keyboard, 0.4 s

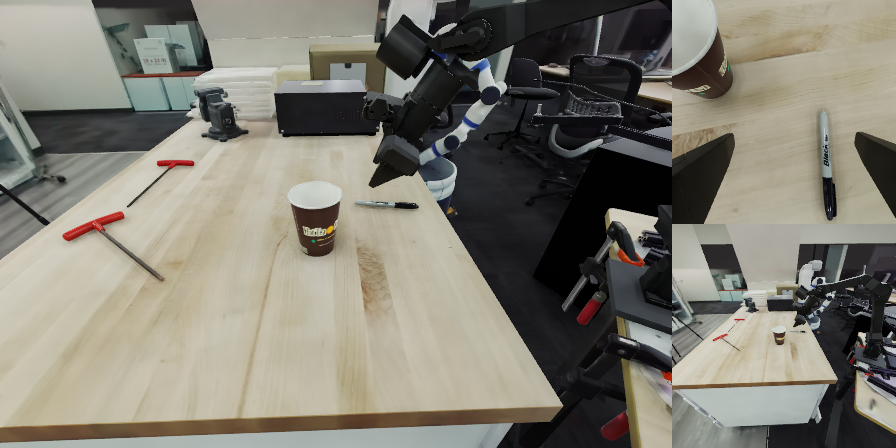R 72 224 508, -49 86 15, 18 -7 98, 86. Camera 334, -1 56 83, 100 1 0

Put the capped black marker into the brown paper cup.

> d9 f26 w47 k6 l15 x1
